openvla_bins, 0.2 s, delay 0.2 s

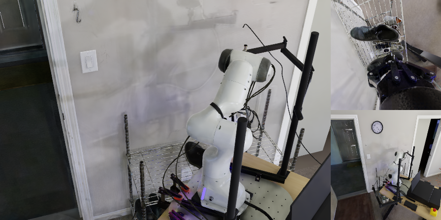R 337 175 2259, -1 74 67, 3 67 -74, 6. Camera 1397, 0 -79 -61

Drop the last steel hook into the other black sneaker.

140 127 129 128 130 129 1
